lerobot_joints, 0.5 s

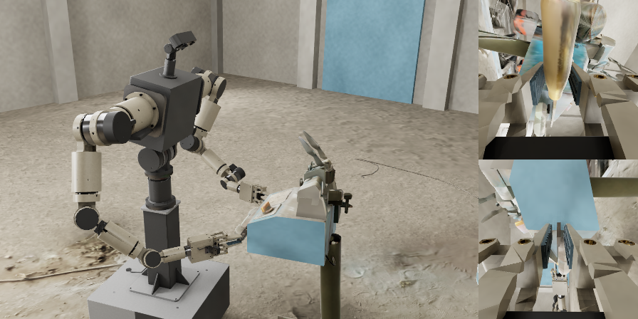R joints 110 -69 49 55 -6 44 -65, 433 -293 767, 70 72 0, 0 0 -100, 14. L joints -83 -116 99 -73 -127 36 62, 442 85 764, 87 -48 9, 0 18 98, 26. Camera 983 -1730 1634, -33 88 -34, 94 35 0
{"right_j1.pos": 109.9, "right_j2.pos": -69.5, "right_j3.pos": 49.4, "right_j4.pos": 55.1, "right_j5.pos": -6.3, "right_j6.pos": 43.7, "right_j7.pos": -64.5, "right_grip.pos": 18, "left_j1.pos": -83.0, "left_j2.pos": -116.0, "left_j3.pos": 99.1, "left_j4.pos": -73.2, "left_j5.pos": -127.0, "left_j6.pos": 36.1, "left_j7.pos": 62.3, "left_grip.pos": 34}

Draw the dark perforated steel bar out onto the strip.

{"right_j1.pos": 109.8, "right_j2.pos": -70.5, "right_j3.pos": 49.4, "right_j4.pos": 55.7, "right_j5.pos": -6.5, "right_j6.pos": 42.6, "right_j7.pos": -65.1, "right_grip.pos": 19, "left_j1.pos": -83.0, "left_j2.pos": -116.0, "left_j3.pos": 99.1, "left_j4.pos": -73.2, "left_j5.pos": -127.0, "left_j6.pos": 36.1, "left_j7.pos": 62.3, "left_grip.pos": 0}
